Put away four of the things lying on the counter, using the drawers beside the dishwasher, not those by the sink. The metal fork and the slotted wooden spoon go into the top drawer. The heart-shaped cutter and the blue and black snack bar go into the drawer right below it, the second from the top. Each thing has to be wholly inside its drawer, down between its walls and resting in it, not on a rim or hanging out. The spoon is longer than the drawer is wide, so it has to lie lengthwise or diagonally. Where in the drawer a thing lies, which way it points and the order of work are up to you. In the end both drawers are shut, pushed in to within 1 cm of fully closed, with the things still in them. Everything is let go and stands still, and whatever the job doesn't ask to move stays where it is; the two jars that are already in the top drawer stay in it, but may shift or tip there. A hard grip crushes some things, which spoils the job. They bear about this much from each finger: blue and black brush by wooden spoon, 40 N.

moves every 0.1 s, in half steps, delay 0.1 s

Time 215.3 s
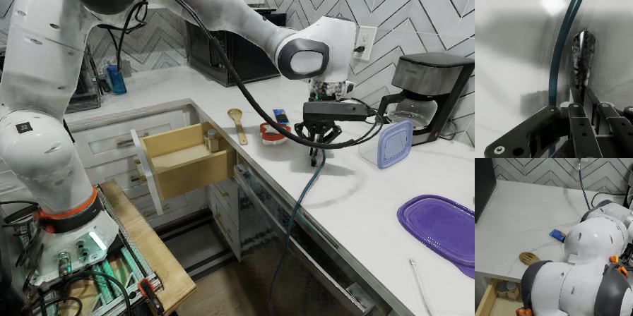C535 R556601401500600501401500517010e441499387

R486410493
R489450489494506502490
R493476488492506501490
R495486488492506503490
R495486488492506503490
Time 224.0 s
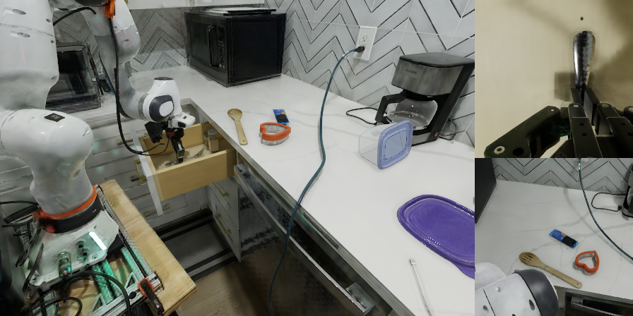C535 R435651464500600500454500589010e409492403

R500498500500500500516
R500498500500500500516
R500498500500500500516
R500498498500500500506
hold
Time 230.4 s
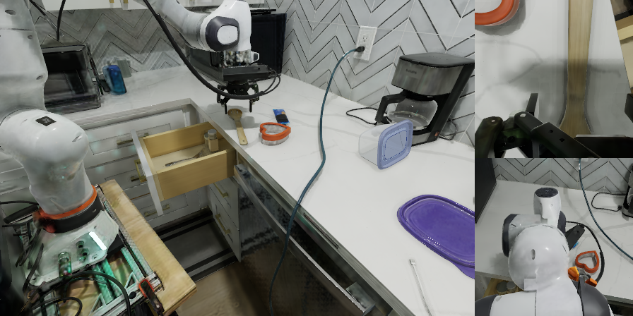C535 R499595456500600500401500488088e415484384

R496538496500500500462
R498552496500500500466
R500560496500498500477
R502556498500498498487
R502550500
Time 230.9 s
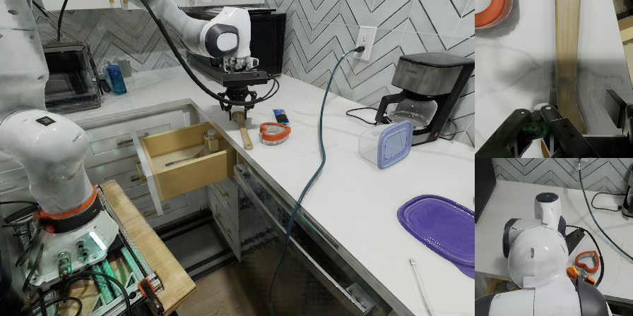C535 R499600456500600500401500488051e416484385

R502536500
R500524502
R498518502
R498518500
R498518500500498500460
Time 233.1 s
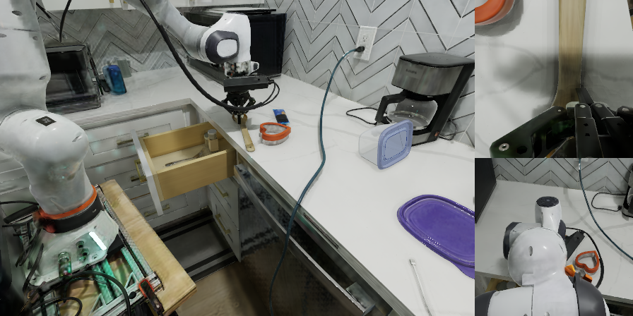C535 R500602456500600501401501487000e416485386

R500388496
R503414492
R505450488
R507472488494502496500
R507480488494502496500
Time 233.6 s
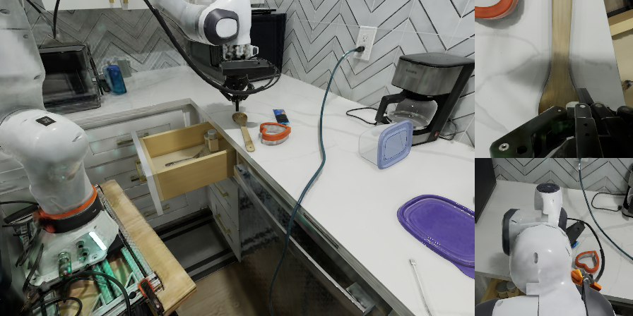C535 R498590457499600502401499486000e414483381

R507480488494504496500
R504478492
R504480496
R502486500
R500494500
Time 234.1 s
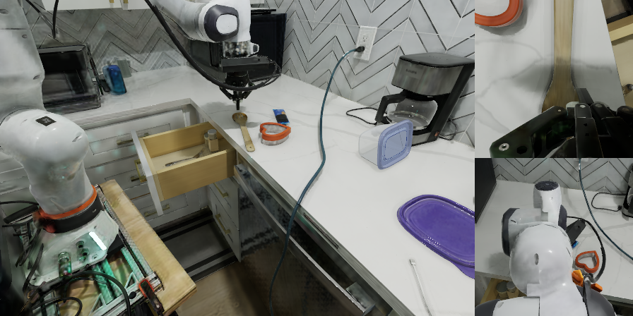C535 R499588456500600500401500487000e413482381

hold
hold
hold
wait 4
R507516484500498500540
R514524471500498500540
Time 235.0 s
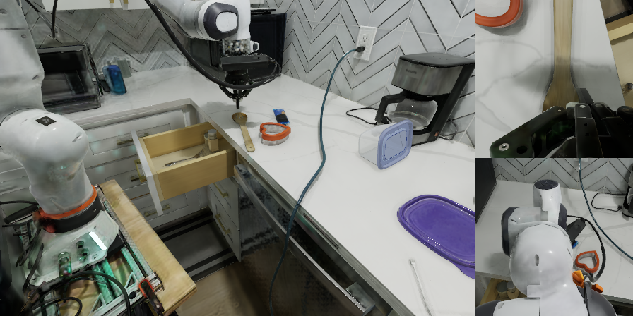C535 R499587456501600500401500488002e413482380

R521532461500498500540
R525532459502496500540
R526528466504496498540
R524524473504494498540
R519520481504494498540
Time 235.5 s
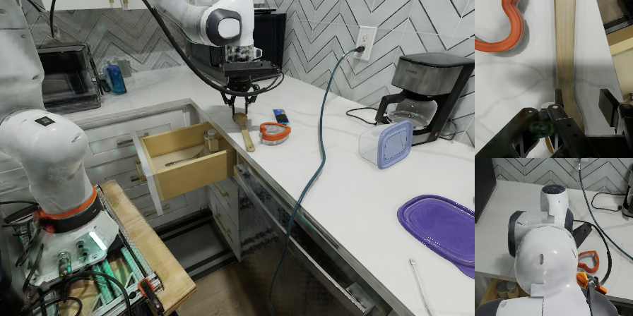C535 R501591449499600498401499489047e414482379

R517518485504494498536
R517518485504494498526
R517518485504494498516
R517516489504494498507
R515514491504494498500
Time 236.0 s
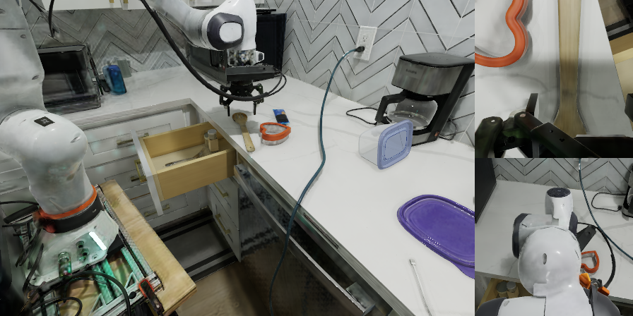C535 R503593446499600498401499489088e414482379

R514512495504494498500
R512512497504494498500
R512510499504494498500
R512510499504496498500
R512510499504496498500
R512510499504496498500
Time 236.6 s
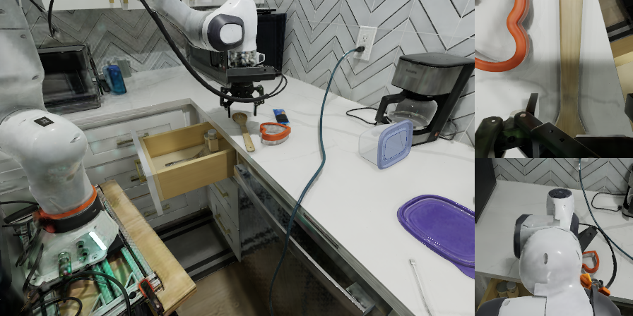C535 R503593445500600498401499488088e414482379

R510508499
R506506502
R502502504
R498500506
R498498504
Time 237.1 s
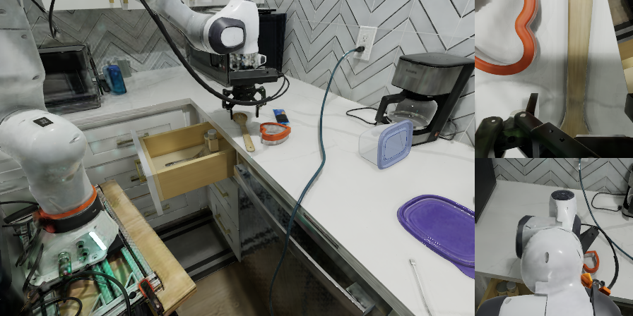C535 R505595444500600499401500487088e415482379

R498498504
hold
hold
hold
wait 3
R500518502500500500462
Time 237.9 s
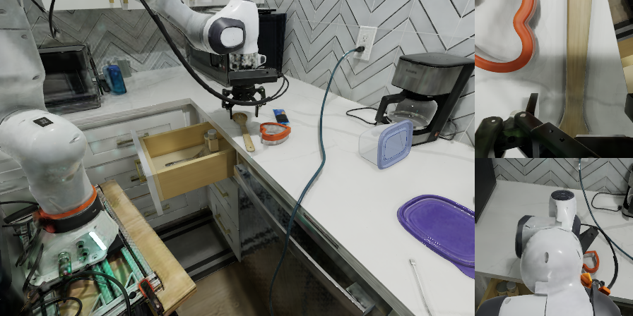C535 R504595445500600500401500486088e415483379

R498538504500500500462
R498552504500500500466
R498560500500498500477
R500554498500498500487
R502544498
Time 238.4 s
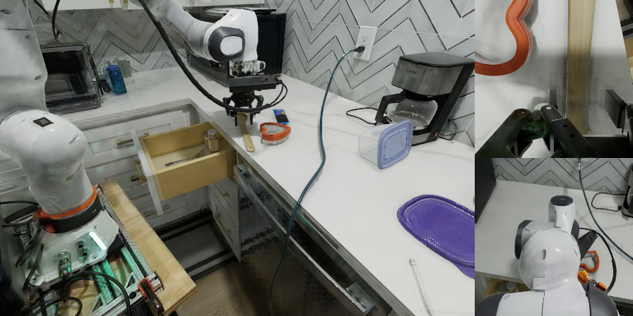C535 R504601446500600500401500487051e416484382

R500532498
R500524498
R500516498
R498510498
R498506498500500500460
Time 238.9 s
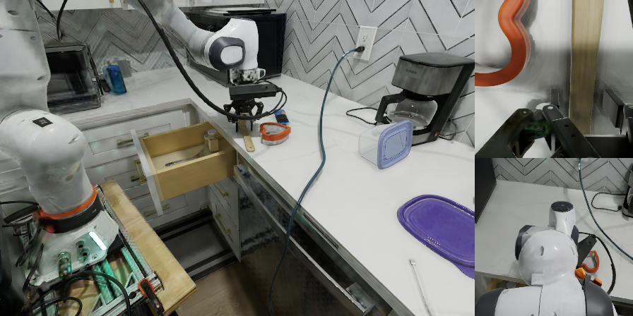C535 R504606446500600500401500486050e418485384

R498506498500500500460
R498508498500500500460
R500510496498500500464
R500512496498500500474
R500512496498500500477
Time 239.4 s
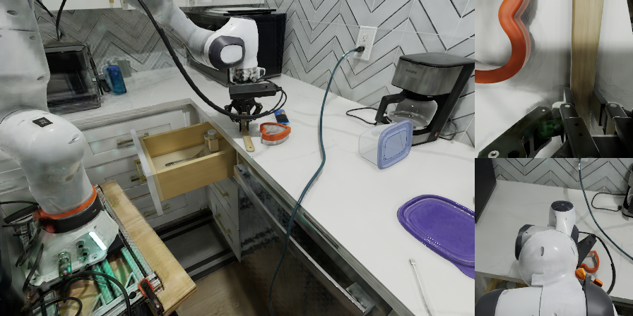C535 R504605446500600501401500487023e417484383

R500512496498500500477
R500512496498500500477
R500512496
R500512496
R500512496
R500512496
R500478496
R500444496
R500402496
R498362496
R498376494
R497408492
R497446488
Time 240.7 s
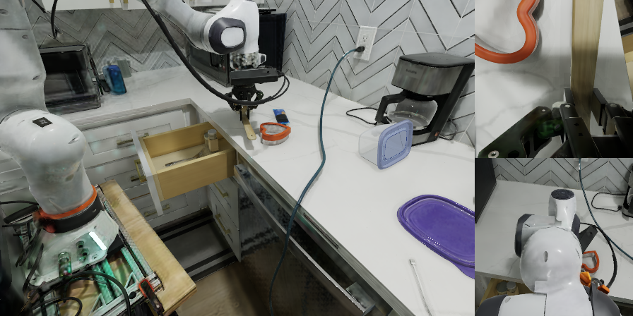C535 R505593447500600502401500485023e415483380

R497470488494504500490
R497476490494504500490
R498476494
R498478498
R498486502
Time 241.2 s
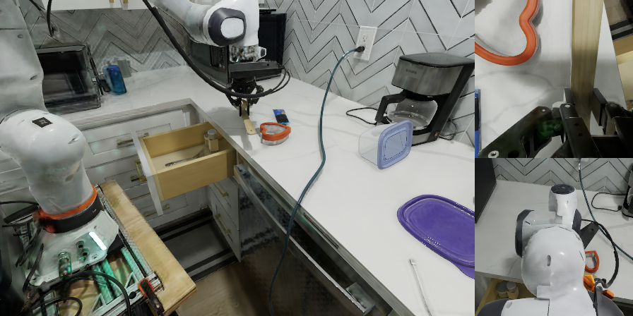C535 R505589445500600500401500486023e414482377

R498494502
hold
hold
hold
hold
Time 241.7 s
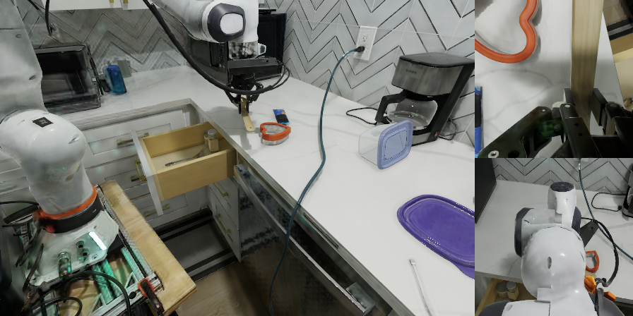C535 R504587446500600500401500486023e413481377

hold
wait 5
R472500500500514500490
R446498499500528500490
R418492499500540500490
R400484496502546500490
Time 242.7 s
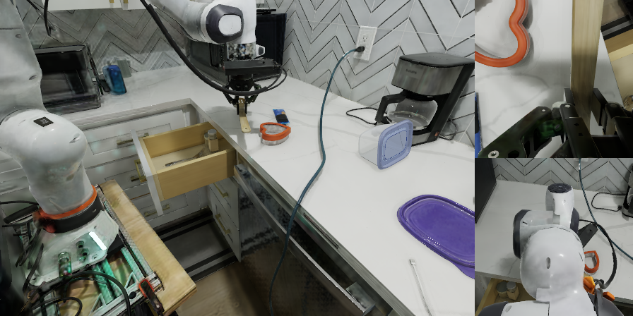C535 R501588446500600498400500495023e412481376

R392478493504548498490
R388476491506550498490
R386478489506550498490
R388480489504552498490
R388480489504552496490
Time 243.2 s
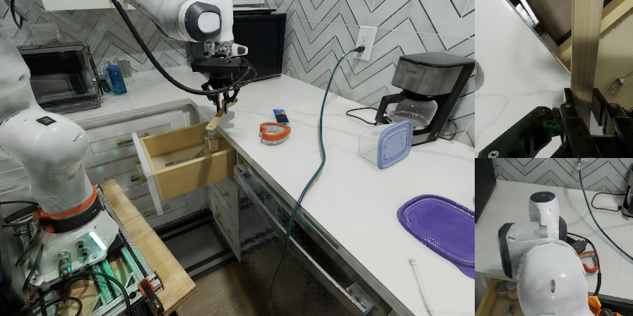C535 R484586446499600498403500526023e405478367

R390482489504552496490
R391482487504550496490
R391482487504550498490
R393484485502550498490
R393486485502550498490
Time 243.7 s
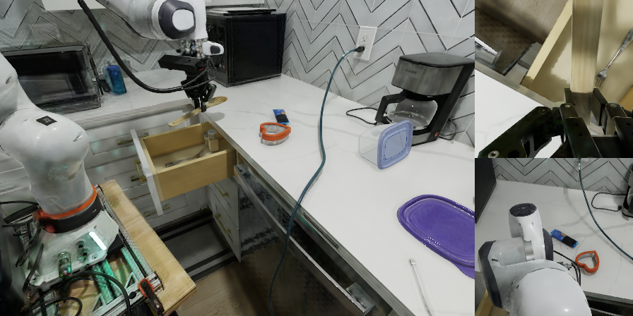C535 R465584446499600499417500556023e398477356

R395494485502552498490
R397500485502554498490
R405512486502556498490
R413520486504558500490
R427542489502544506490
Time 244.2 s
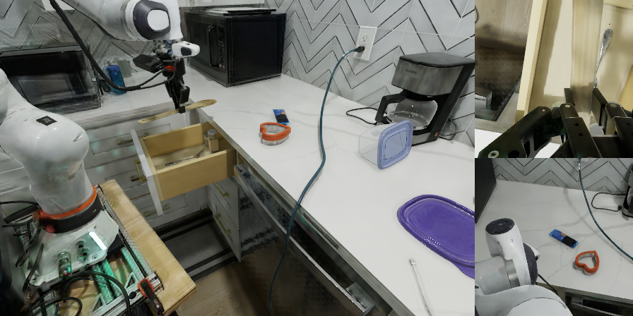C535 R448585445500600497440502580023e391477349

R440562492499528512490
R450574495497516516490
R468586502495510516490
R480596507495506516490
R489602511495504516490
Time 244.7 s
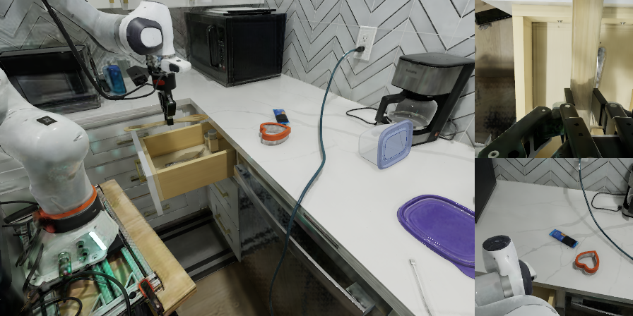C535 R438596442493600494452502588023e391477351

R505602518493502520490
R521600523493500522490
R532594530493500522490
R553578545493498522490
R567566554492498524490
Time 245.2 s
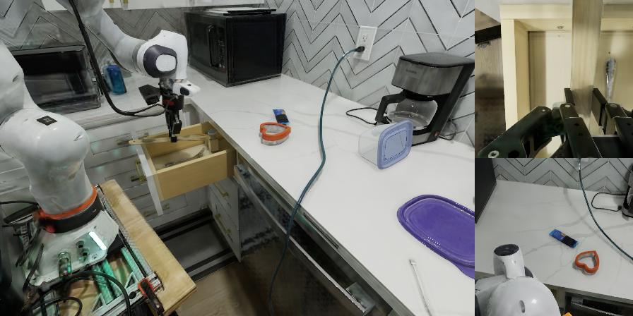C535 R439613443483598488454502589023e400478367

R576558561492498524490
R573566555497498514490
R565578548504498504490
R551582541506498496490
R534590532515498485490
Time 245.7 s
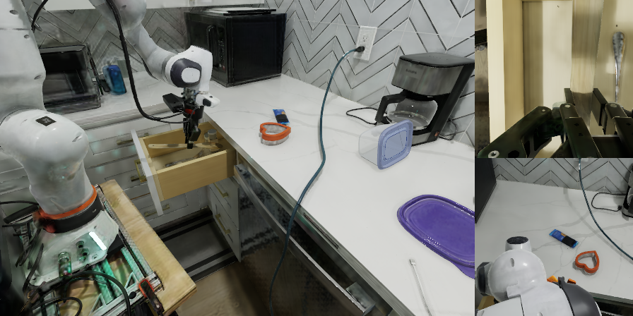C535 R451625450477596485454503589023e411484386

R521590523520498475490
R505568514517498479490
R494558506515498479490
R494548504513498479490
R496544502513500479490
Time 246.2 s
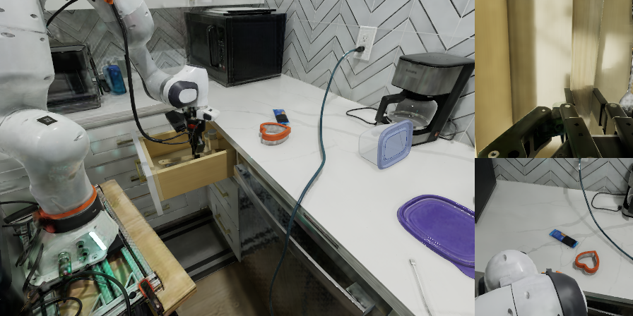C535 R455640453490599493453501588023e414488394

R496540500511500483490
R496536498509502489490
R500530498506502492490
R500524498504502494490
R500522500
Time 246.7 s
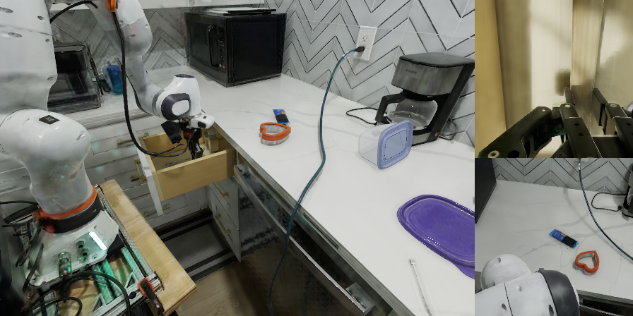C535 R454647453499600498452501588023e414490397

R498520502
R498518502
R498518504
R498514504
R498510506
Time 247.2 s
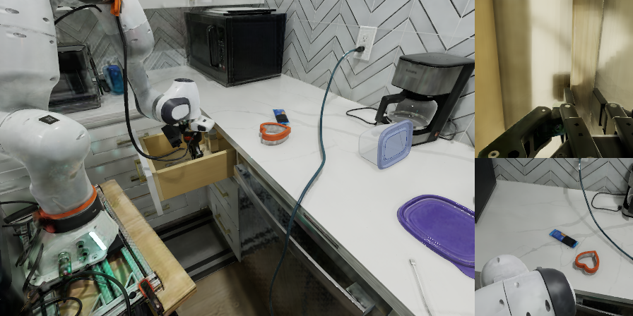C535 R455650452500600498452501588023e415491399

R498506506
R500504506
R500502506
R500502506
R500502504
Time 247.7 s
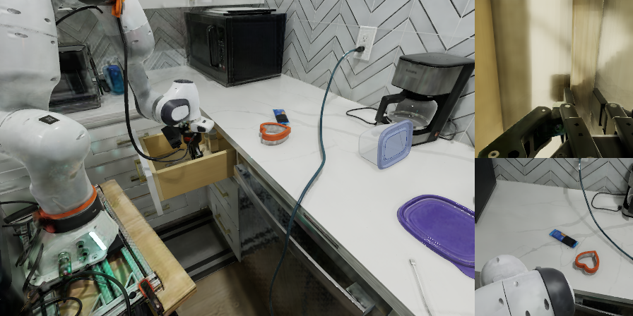C535 R454651453500600499452501588023e415492400

hold
hold
hold
hold
hold
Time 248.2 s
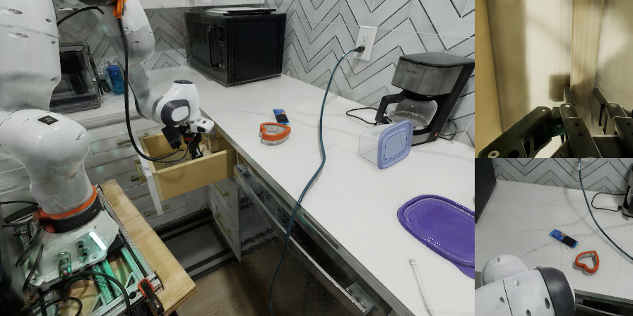C535 R455651453500600500453500588023e415492400

hold
hold
R498500500500500500516
R498500500500500500516
R500500500500498500516
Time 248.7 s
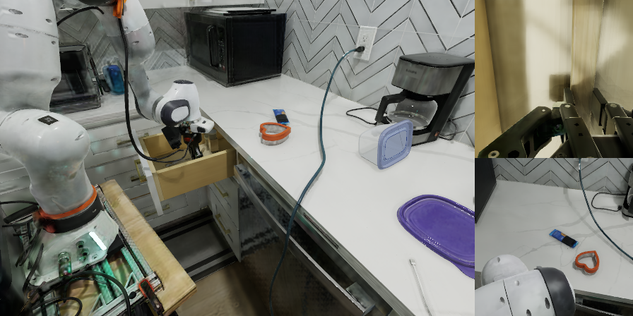C535 R454651453500600500454500589027e415492400

R500500500500498500508
R500500498
R500500498
hold
hold
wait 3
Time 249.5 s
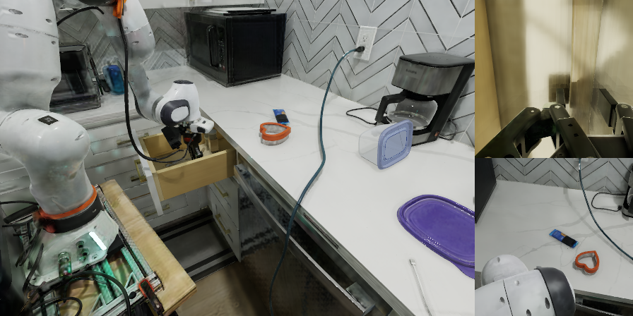C535 R454651453500600500453500588039e415492400

R494466498
R488432493
R467394488498498498460
R443362478496494498460
R424366473494494496465
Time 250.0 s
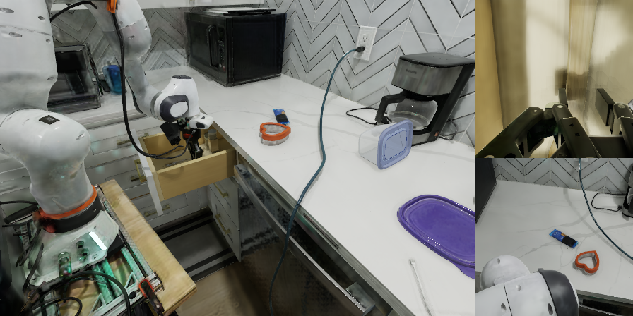C535 R453645454501600500451500587030e412489395

R414380468494492494475
R414400464495492492485
R418414463493492492500
R408414460493490490500
R396408461491488487500
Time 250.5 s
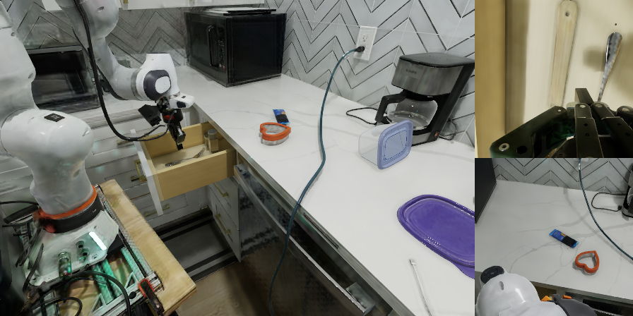C535 R439626451504600498444504582000e402479376

R394416461491488487500
R400426460493488488500
R410440458495490486500
R417456455495490486500
R417468455495490486500
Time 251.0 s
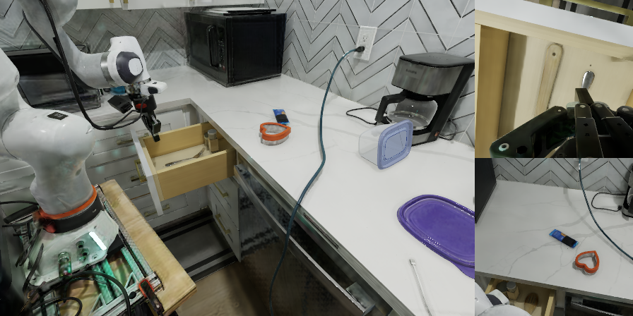C535 R420615447510599494435511575000e395477359

R417474455493492486500
R419488457493492486500
R418500459495490486500
R422508461495490486500
R444534468497496490500
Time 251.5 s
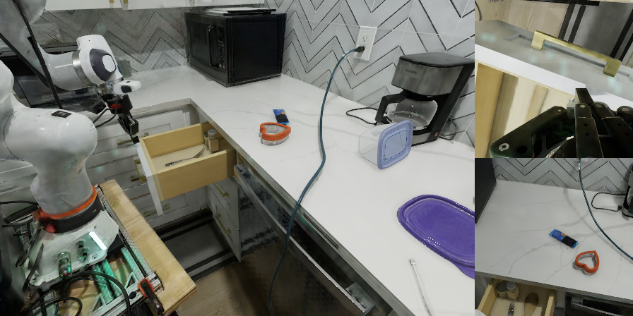C535 R402614441516598492428517568000e391477351

R465556476499500492500
R483574487498504494500
R500578498498504496500
R513576509498506496500
R527558518498506496500
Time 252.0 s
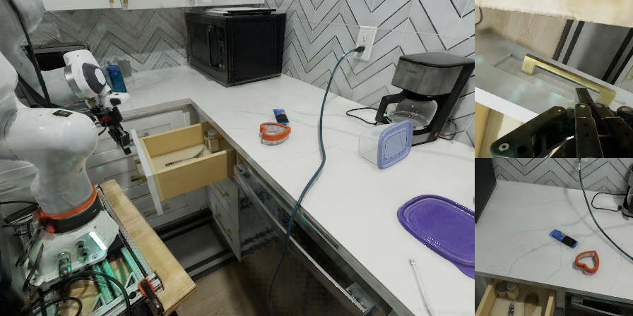C535 R396624437519598492427520565000e390477356

R533542522498506496500
R534524528500506496500
R536512532500504496500
R540506535
R542504535
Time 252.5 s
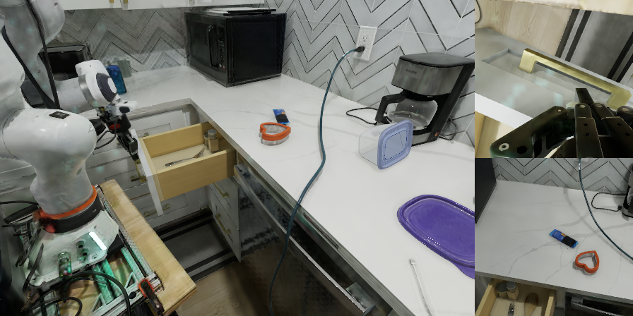C535 R401630438519598491427520566000e392477367

R561502544501500490500
R581502553501496482500
R600502564502492476500
R612502571502490472500
R616502573500490470500
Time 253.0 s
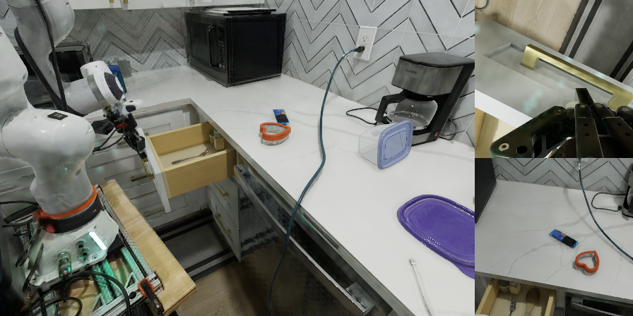C535 R408631442526596493425525561000e393478371

R619502576500490468500
R619500576500490468500
R619500576500490468500
R621500576502490466500
R621500578502488466500
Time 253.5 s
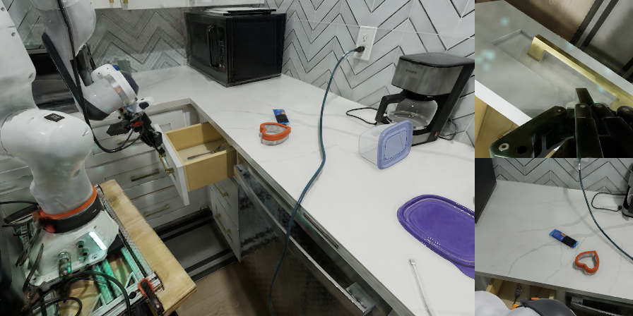C535 R424631451542591496424537553000e398480380

R623500578502488464500
R623498580502488464500
R625498580504488464500
R625498582504488464500
R625498582504488464500
